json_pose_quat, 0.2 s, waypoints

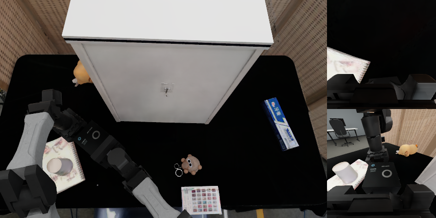R 370 230 52, 47 79 -40, 86 -51 0, 51. L 424 339 34, 9 -8 -99, 86 -51 11, 50. Camera 239 -1 906, 36 2 -93, 13 -99 3
{"right": {"position": [0.370, 0.230, 0.052], "rotation": [0.272, -0.728, -0.414, -0.474], "gripper": 0.051}, "left": {"position": [0.424, 0.339, 0.034], "rotation": [0.055, 0.867, 0.494, 0.019], "gripper": 0.050}}

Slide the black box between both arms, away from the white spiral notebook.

{"right": {"position": [0.366, 0.226, 0.048], "rotation": [0.267, -0.732, -0.416, -0.469], "gripper": 0.052}, "left": {"position": [0.420, 0.322, 0.045], "rotation": [0.062, 0.867, 0.493, 0.032], "gripper": 0.052}}
